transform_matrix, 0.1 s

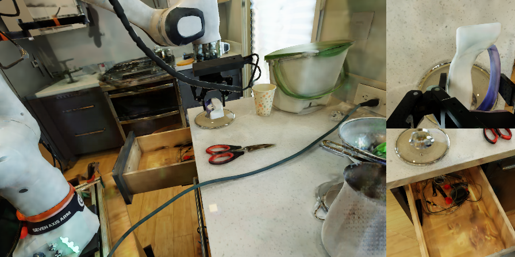R 550 33 98, 2 2 -100, -93 38 -1, 63. Camera 229 -506 373, 34 80 -49, 87 -46 -16
matrix: -0.377 -0.926 0.016 0.550 -0.926 0.377 0.017 0.033 -0.022 -0.008 -1.000 0.098; gripper: 0.063

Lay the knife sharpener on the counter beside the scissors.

matrix: -0.360 -0.933 -0.005 0.582 -0.933 0.360 -0.002 0.005 0.003 0.004 -1.000 0.096; gripper: 0.023
